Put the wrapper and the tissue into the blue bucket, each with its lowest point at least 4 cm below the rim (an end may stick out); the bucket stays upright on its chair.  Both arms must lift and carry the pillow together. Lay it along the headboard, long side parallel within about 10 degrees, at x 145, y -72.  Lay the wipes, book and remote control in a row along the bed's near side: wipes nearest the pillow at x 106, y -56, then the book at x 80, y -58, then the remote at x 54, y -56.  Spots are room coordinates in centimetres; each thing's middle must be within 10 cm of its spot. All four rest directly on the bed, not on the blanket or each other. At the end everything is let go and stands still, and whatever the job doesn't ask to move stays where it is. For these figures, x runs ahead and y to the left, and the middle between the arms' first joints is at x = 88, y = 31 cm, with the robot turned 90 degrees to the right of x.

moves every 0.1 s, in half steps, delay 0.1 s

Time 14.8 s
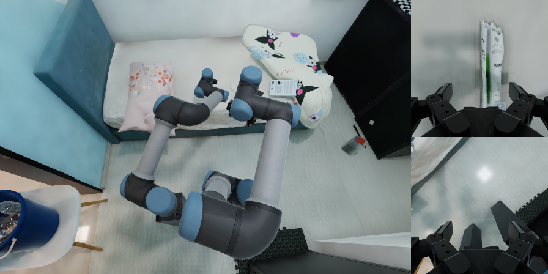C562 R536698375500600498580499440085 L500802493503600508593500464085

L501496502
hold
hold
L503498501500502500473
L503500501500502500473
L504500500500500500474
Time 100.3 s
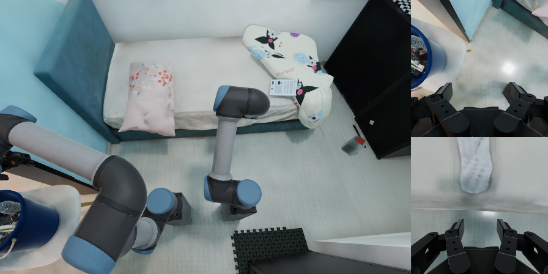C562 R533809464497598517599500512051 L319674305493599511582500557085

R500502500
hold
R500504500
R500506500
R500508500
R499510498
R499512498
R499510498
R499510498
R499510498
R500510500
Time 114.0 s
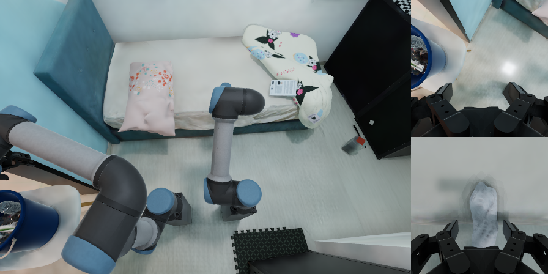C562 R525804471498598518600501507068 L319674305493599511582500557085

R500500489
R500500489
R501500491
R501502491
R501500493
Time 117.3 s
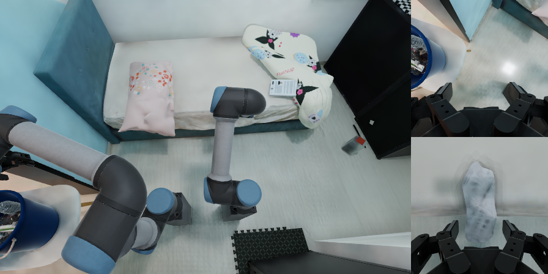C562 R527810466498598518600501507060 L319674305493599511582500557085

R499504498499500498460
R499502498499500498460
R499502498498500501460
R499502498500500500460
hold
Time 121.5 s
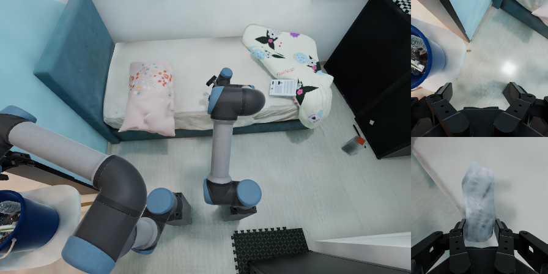C562 R504784480468595508553511584041 L319674305493599511582500557085

R450472520512446515490
R455472518512452515490
R458476514511456513490
R465480510511464513490
R471486507509470512490
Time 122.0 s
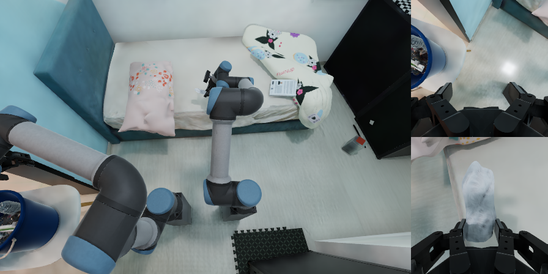C562 R493775485456590503516505599041 L319674305493599511582500557085

R478492504507478508490
R486498503504486505490
R494506500501494502490
R499510498
R501512497
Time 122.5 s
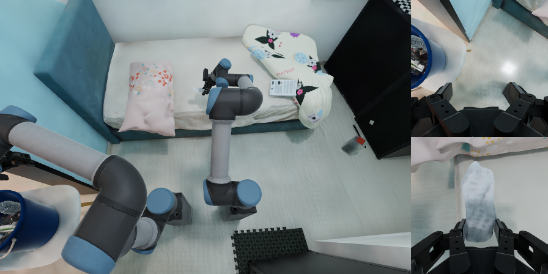C562 R489772486451587501503500600041 L319674305493599511582500557085

R501512497
R501512497
R501508497
R502504499
hold
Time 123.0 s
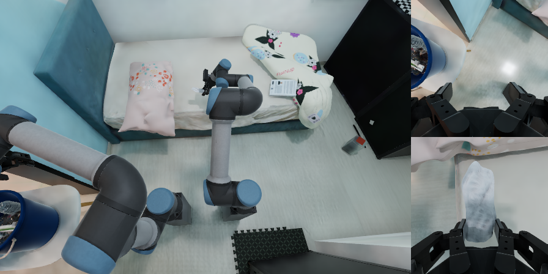C562 R489773486451587500502501600041 L319674305493599511582500557085

hold
L497502514501504502500
L490510549503514501500
L481522602504528499500
L474536663506542498500
L480548719507556497500
L500562769511568496500
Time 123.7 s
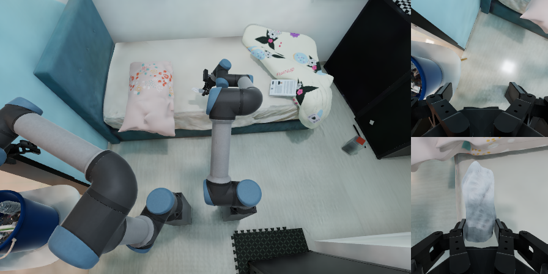C562 R489773486451587500502501600041 L316678326496599515591498541085

L528576809511576496500
L530552710507552497500
L556560727509556496500
L599578766511568496500
L590572737509560496500
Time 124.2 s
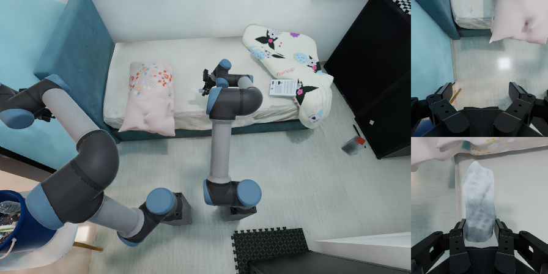C562 R489773486451587500503501600041 L323692382508597521600494493085

L627580733509562496500
L677596755512570493500
L662586724510562494500
L690590702510562494500
L740606702510568494500
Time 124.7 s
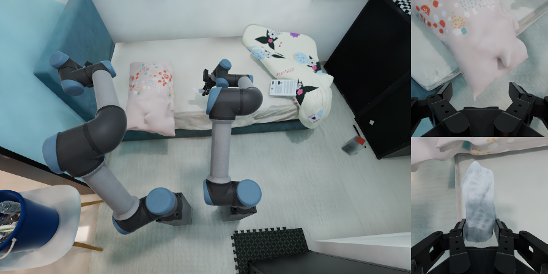C562 R489773486451587500503501600041 L357712438523595521582493443085

L715594677510560494500
L727594644510558492500
L760606629509562490500
L731592610508556493500
L725588578508550493500
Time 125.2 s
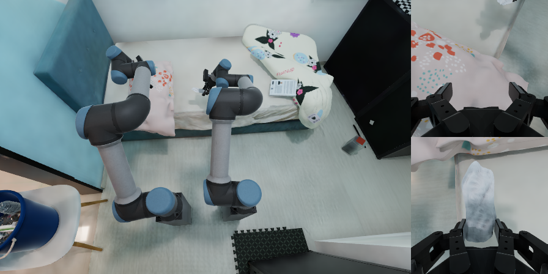C562 R489773486451587500503501600041 L410735473538592513545494411085

L735590561510550492500
L708580551508544493500
L677568529506538493500
L666564516504534494500
L689574515506538493500
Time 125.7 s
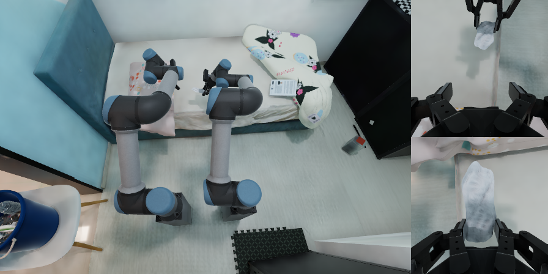C562 R489773486451587500503501600041 L459754485546589503510498400085

L618546505502522495500
L552522501501510497500
L513506501
hold
hold
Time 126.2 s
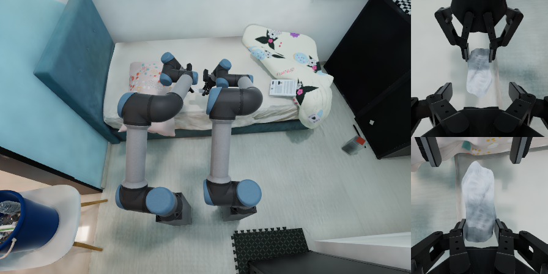C562 R489773486451587500503501600041 L474760485548588500500499400085

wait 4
L506510500
L511518500
L513522499
L510520498
L510520498
L508520499
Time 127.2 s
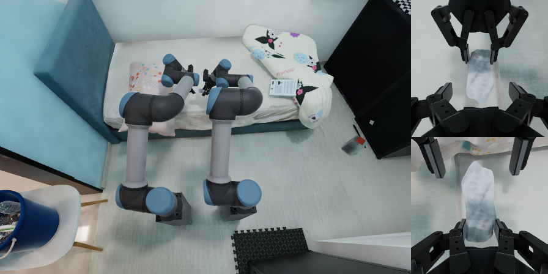C562 R489773486451587500503501600041 L476763485548588500500500400085

L508518499
L506516498
L506514498
L506514498
L506514498
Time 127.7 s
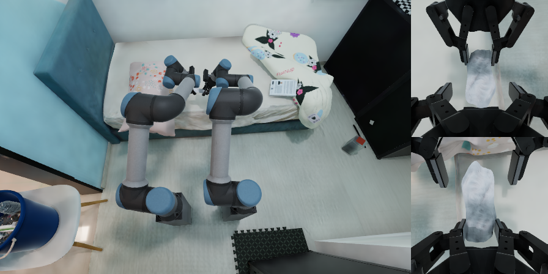C562 R489773486451587500503501600041 L477766485548587500500500400085

L506514498
L503512497
L503510497
L501510497
L502510499
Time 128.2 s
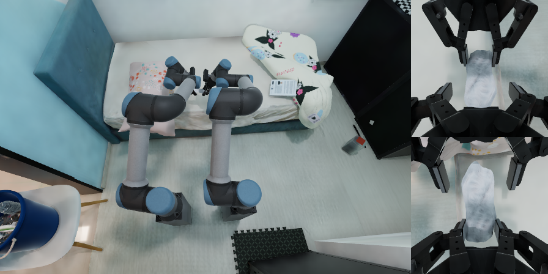C562 R489773486451587500503501600041 L478767485548587500500500400085

L502510499
L504508499
L504508499
L502508499
L502508499
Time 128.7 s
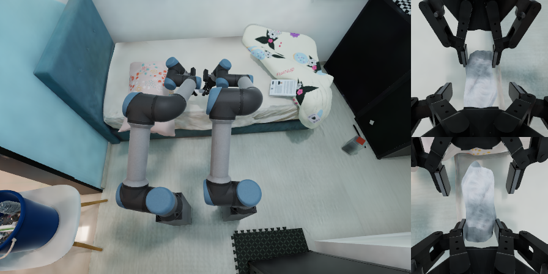C562 R489773486451587500503501600041 L479769485548587500500500400085

L502508499
L502508499
L502508499
L502508499
L501506497
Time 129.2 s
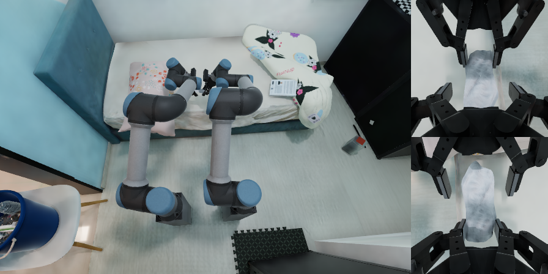C562 R489773486451587500503501600041 L480770485549587500500500400085

L499504498500500500460
L499504498500500500460
L500502500500500500460
L499502498500500500460
L499502498500500500460
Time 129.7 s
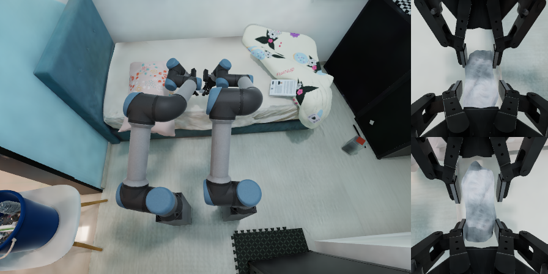C562 R489773486451587500503501600041 L480770485549587500500500400050

L499502498500500500460
L499500498500500500460
L499500498500500500460
L499500498500500500460
hold
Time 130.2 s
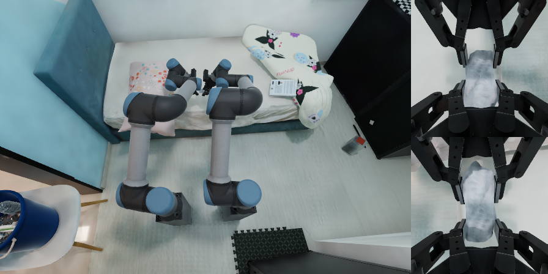C562 R489774485451587500503501600041 L480771485549587500500500400042

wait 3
R498498501502500499535
R498498501502500499535
R500498500500500500535
R500496500500500500529
R500496500500500500517
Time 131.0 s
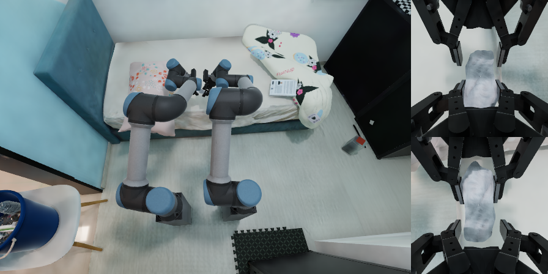C562 R489774485451587500503501600065 L480771485549587500500500400042

R498498501502500499506
hold
hold
hold
hold
